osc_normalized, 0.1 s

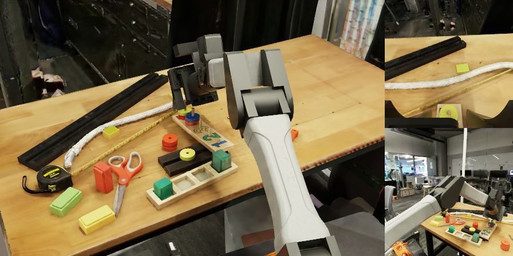R 671 -41 49, 80 20 -57, 20 -98 -6, 63. Camera -289 263 669, 78 -26 -57, -32 -95 0

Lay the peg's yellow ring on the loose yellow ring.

[0.001, -0.002, 0.001, 0.000, 0.000, 0.000, -0.69]
